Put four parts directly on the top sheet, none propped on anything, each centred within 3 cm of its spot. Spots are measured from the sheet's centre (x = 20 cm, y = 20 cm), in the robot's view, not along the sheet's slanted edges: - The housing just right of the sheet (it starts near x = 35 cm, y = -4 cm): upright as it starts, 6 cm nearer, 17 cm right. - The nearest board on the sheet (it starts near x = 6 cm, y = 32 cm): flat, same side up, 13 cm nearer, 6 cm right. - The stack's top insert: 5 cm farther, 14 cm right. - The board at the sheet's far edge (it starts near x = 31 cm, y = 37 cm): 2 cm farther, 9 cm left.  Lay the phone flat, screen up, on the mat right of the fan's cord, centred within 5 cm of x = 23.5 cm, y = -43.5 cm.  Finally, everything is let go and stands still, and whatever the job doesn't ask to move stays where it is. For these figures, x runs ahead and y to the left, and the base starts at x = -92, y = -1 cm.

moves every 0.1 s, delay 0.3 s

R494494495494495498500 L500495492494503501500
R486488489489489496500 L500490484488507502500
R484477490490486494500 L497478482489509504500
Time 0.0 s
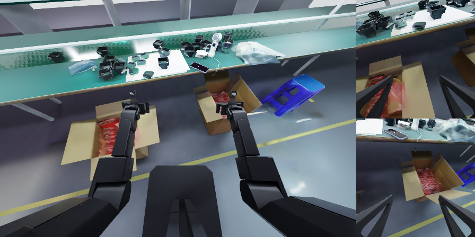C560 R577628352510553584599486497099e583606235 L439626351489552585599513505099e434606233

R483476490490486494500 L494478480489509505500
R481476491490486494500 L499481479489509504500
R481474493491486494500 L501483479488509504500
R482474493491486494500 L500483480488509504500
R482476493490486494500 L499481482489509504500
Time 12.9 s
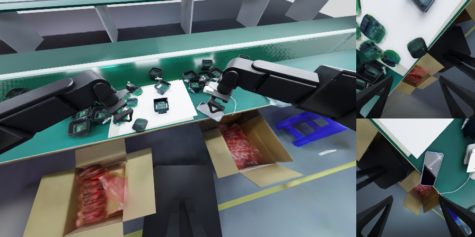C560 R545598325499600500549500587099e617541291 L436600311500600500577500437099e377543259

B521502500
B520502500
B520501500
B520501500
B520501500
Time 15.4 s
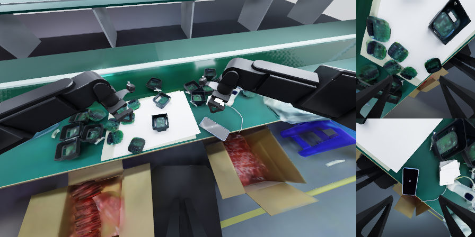C560 R545598325499600500550500587099e616540290 L436599311500600500577500436099e376543259

B521502500
B521502500
B515501500
B510501500
B506501500
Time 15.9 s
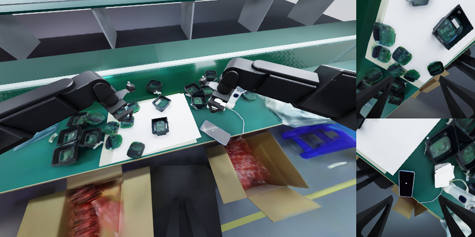C561 R546598323499600500550500587099e617541288 L437600310500600500577500436099e377543258

hold
hold
hold
hold
R509509509500498500483
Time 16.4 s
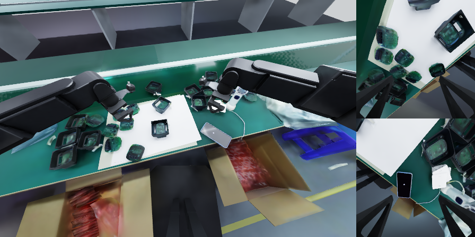C560 R542594327499600500550500587099e613537293 L433596314500600500577500436099e374539262

R517517518500496499483
R527523525499499498492e501486504
R521517517e500481506
R525512519500500496500
R525515523501497498500
R530523526499499498500
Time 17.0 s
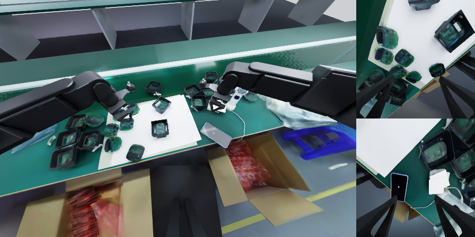C560 R546602333499600499544501590082e613535293 L433596314500600500577500436099e374539262

R523515518e496490506
R520515518500500498500e493490508
R517513519501495498500
R520516522501498498500
R519514517500499498500
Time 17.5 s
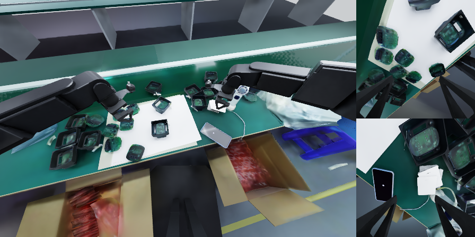C560 R554608341498600499537502593082e612532296 L433596314500600500577500436099e374539262

R515510512
R508510507
R504511503
R502512500
R503513497
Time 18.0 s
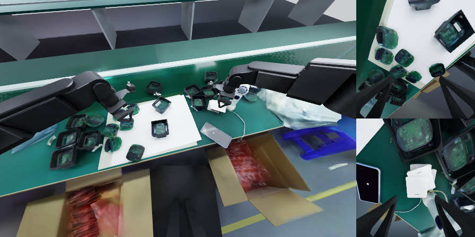C560 R560614348499600501534500594082e609531298 L433596314500600500577500436099e374539262

R503514496
R503513497
R502513498
R503511497
R503508497
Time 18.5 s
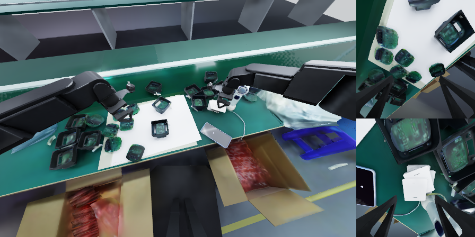C560 R560617349499600501534499594082e607533299 L433596314500600500577500436099e374539262

R503506497
R503505498
R502505497
R502505497
R502504498
R502502499
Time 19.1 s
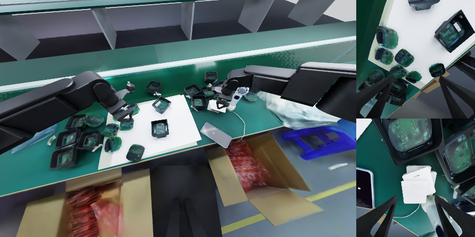C560 R560619349500600501534499594082e607534299 L433596314500600500577500436099e374539262

R501500500
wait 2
R500505499
R500509498
R501511497
R501507498
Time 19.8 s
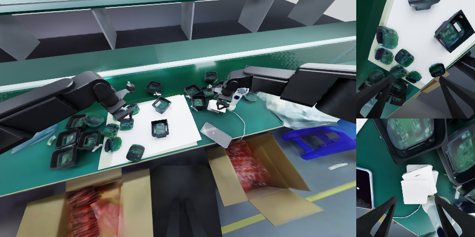C560 R561620349500600501534499594082e607534299 L433596314500600500577500436099e374539262

R501505500
R500505501
R500507500
R500508500
R500506500
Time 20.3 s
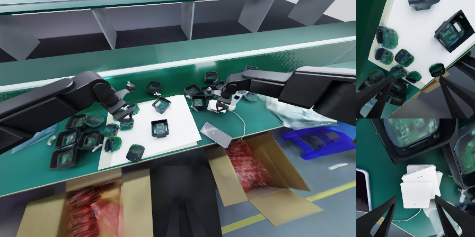C560 R561624348500600500534500594082e606536299 L433596314500600500577500436099e374539262

R500503500
hold
hold
hold
R502501504499500500482
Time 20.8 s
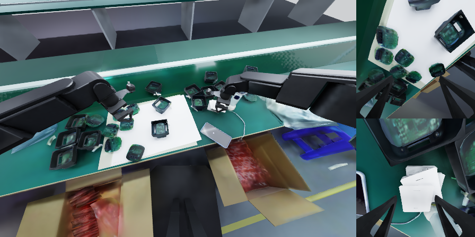C560 R561626348500600501534499594082e605537299 L433596314500600500577500436099e374539262

R504501509499500500482
R503500508500500500490
R501500504
hold
hold
R501493501
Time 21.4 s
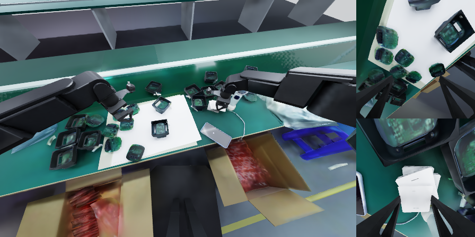C560 R561626350499600500533500594064e604537300 L433596314500600500577500436099e374539262

R501487501
R501477501
R500468502
R501472506
R500482507
R499491503
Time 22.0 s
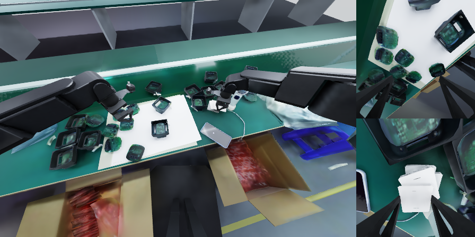C560 R562623348501600497533502594064e604536300 L433596314500600500577500436099e374539262

R499492503
R500492504
R501493504
R500495503
hold
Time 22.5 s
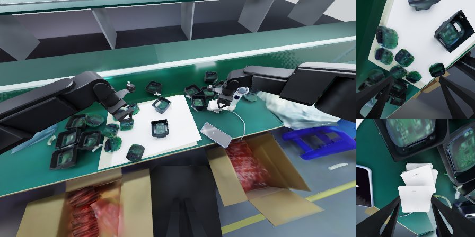C560 R562620349501600499533501594064e606534299 L433596314500600500577500436099e374539262

hold
hold
R486499494
R473499487500499500500
R461500480499496501500
R470502484499496501500
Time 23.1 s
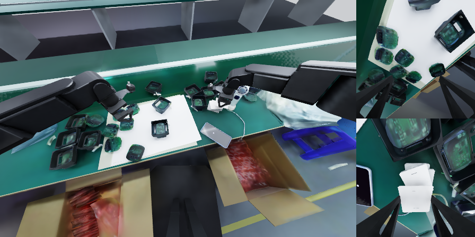C560 R561618350501600500535499594064e606533300 L433596314500600500577500436099e374539262

R468505483499495502500
R467506481499497501500
R460506477498496501500
R468505482498495501500
R469505485498496501500
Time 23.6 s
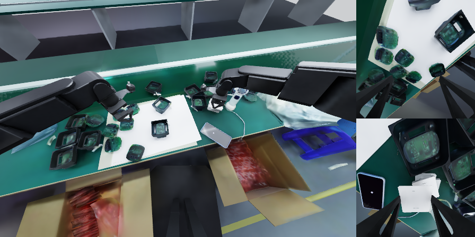C560 R549616345501600502534498594064e604534301 L433596314500600500577500436099e374539262

R468506486
R458507483499496501500
R466507484498495502500
R469507488498496501500
R469508491499498499500
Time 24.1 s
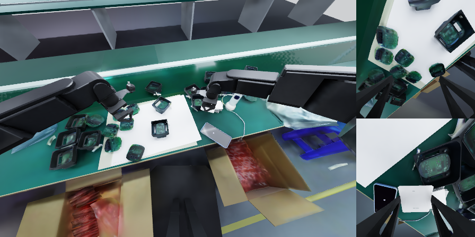C560 R534616339501600501530499595064e598537304 L433596314500600500577500436099e374539262

R459509490499496500500e467505514
R470509490498496500500e475500511
R477510494499497498500
R475507503
R463508501500497499500
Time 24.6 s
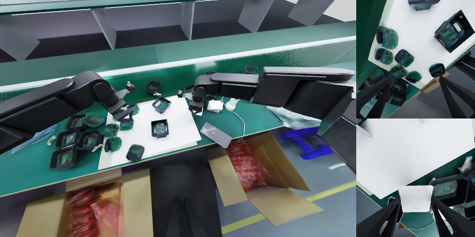C560 R517618334499600499523501597064e587540308 L433596314500600500577500436099e374539262

R472507497500496499500
R481517498
R486524498499499498500e475506504
R483528497e471507504
R483524494499498498500
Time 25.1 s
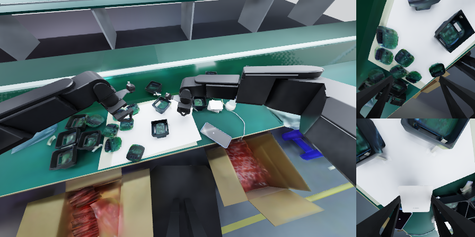C560 R505619335498600501522500598064e574542312 L433596314500600500577500436099e374539262

R490517497
R498519496
R501520495
R501520494
R500518494
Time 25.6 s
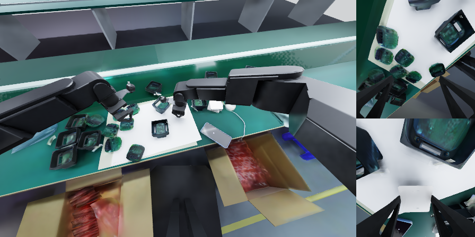C560 R499625336498600501521499598064e567543313 L433596314500600500577500436099e374539262

R499517495
R500516495
R500517494
R500515494
R500512494
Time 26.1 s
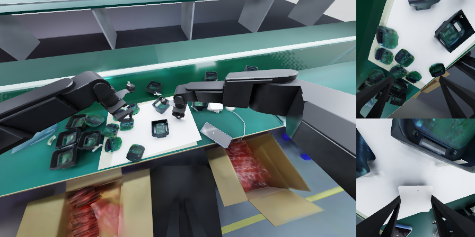C560 R499630336499600501522499598064e566545312 L433596314500600500577500436099e374539262

R500509495
R500509495
R499509494
R499507494
R500503497
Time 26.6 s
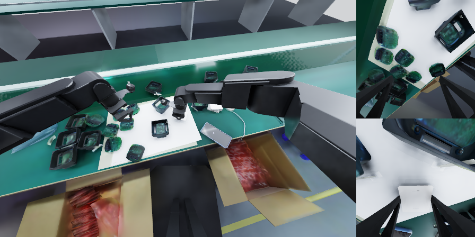C560 R499632336499600501521499598064e565546312 L433596314500600500577500436099e374539262

hold
hold
hold
R500500501500499500518 L496505510500503500460
R500500501500499500518 L491511521500506500460
R500500501500500500511 L485515530500504501460
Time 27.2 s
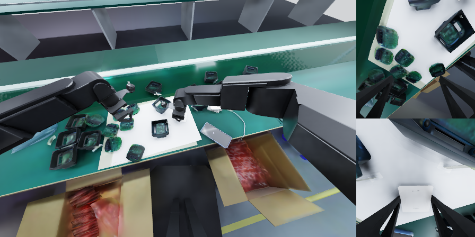C560 R499634334500600500521500598064e564547312 L433596314500600500577500436099e374539263

R501499501 L487514534500504501471e507489521
R501484501 L489510533501504500487e507484523
R501469501 L486507530501504502500
R497464501 L489507523500503501500
R498459506 L493508523500503500500
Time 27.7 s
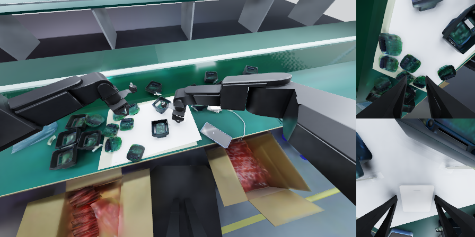C560 R500634334501600500520500598081e565546312 L429603324501600500568500427035e376538267

R501458503 L491507527502503500500e509491518
R502462502 L491505525502502501500e508488518
R512467508501497502500 L489504523501503502500
R522472510500495502500e521472502 L491506524501505501500
R529475513501496501500e523470501 L491507524501503501500
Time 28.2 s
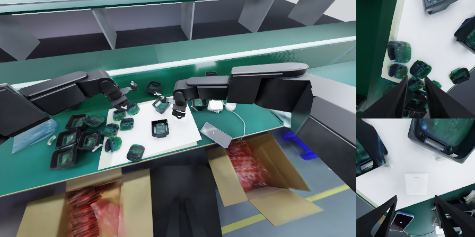C560 R501618334502600499520500598081e570539313 L425608333501600500563500422035e379536274

R534483516502495499500 L491505525501503501500
R534493511500493500500 L490505524501504501500
R537498512500494500500 L491505525501504501500e514494519
R529497514 L493502519e510492515
R528497516502498499500 L492500518502503502500
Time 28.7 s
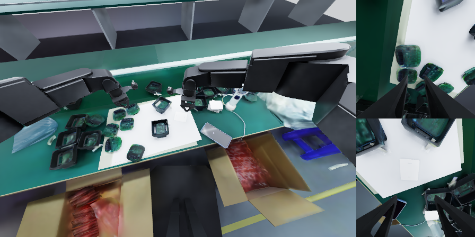C560 R512610338499600498508502600081e578530313 L422613341501600499555499416035e383535280

R527500512501494500500 L494502516502505501500
R530502513500495499500 L494503516501503501500
R529501514501497499500 L495501515501503501500
R519498512 L496498514
R510501507 L497501510
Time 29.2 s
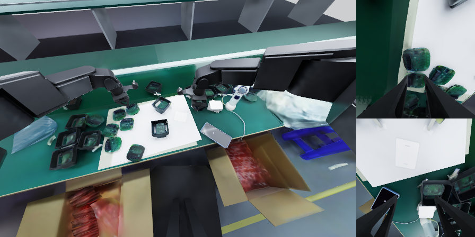C560 R525612342499600498499502600081e584528312 L419617347501600499548499412035e388535286

R506505505 L499504507
R503507502 L500505505
R502507500 L501506503
R501509497 L501507503
R499510496 L500508501
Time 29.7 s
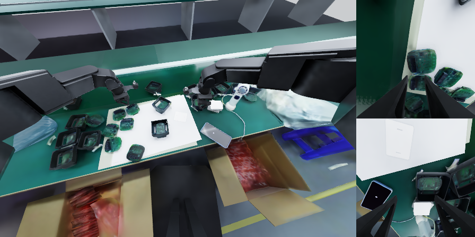C560 R530614346500600501499499600081e586527311 L418619350501600501547500412035e390536288

R498510497 L500510499
R498508497 L500510498
R499505497 L500508498
R499502497 L500504499
R499501498 L500503499
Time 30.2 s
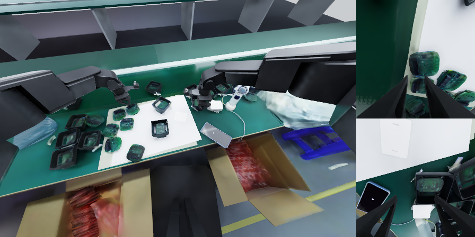C560 R530618346500600501499499600081e586529311 L418622351501600502547501412035e391537289

R499501498 L500503499
R499501498 L500503499
R499501498 L501502499
R499501498 L501502499
hold
hold
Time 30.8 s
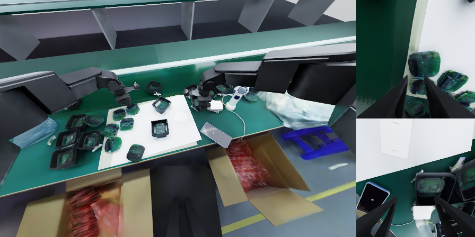C560 R530618346500600500499500600081e586529311 L418622351500600501547501412035e392537289

hold
hold
hold
R499506500500500500464 L500505500500497500500
R499511501500500500464 L500510501500495500500
R500513501500500499476 L501512499499495500500
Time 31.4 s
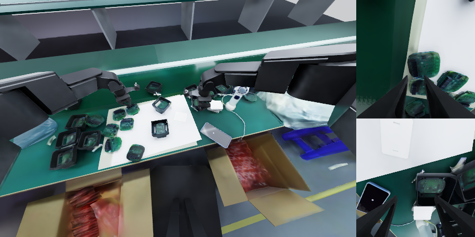C560 R530618346500600500498500600081e585530311 L418623351500600501547501412035e392538289

R502511503 L501509500500495500500
R502508503 L500506501500496499500
R501508503 L500505501500496499500
R501508502 L501505502500496499500
R502508502 L503506501500496499500
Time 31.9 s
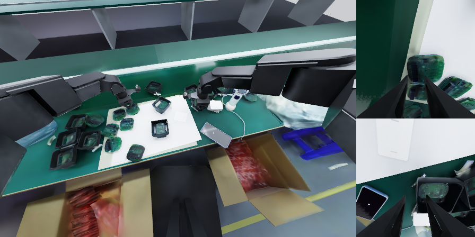C560 R529623346500600500498500600043e583532312 L418628350499600500553501415035e393540290

R502506502 L502504501500497499500
R502503502 L502501501
R502501502 L501498502
R501500502 L501497502
R502500502 L502497502
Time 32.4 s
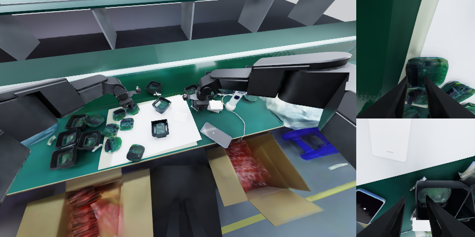C560 R529626346500600500498500600043e582534312 L418631350498600500556501417035e394542290

L502497502
L501498502
L501498502
L500498501
hold
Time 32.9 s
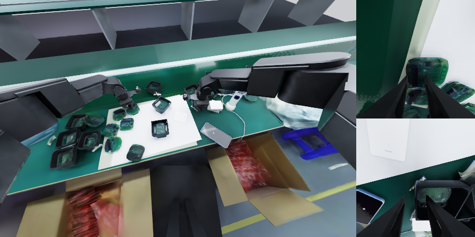C560 R529626346500600500498500600043e582534312 L418630350499600500557500418035e394542290

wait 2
R500500500500500500460 L500499501500500500472
R500499500500500501460 L500499501500500500472
R500499500500500501471 L500499501501500500484
R501499500500500500492 L500499501501499500495
L499499500500500500495
L501499499500501500495
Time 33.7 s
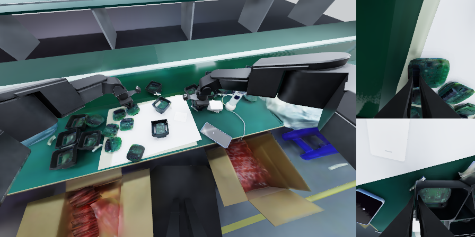C560 R529626346500600500498500600002e582534312 L418630351500600500557500418013e394542290

R500494500 L500494500
R500489500 L501489500
R499480500 L501481501
R499472502 L497474502
R500477505 L496478505
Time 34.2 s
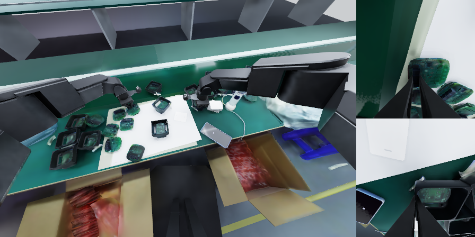C560 R529626346501600500498500600002e582533312 L420630350500600499556500417013e394541290

R498487505 L498485507
R498494502 L499493504
R498494502 L499495503
R498494502 L498495503
R498494502 L499495503
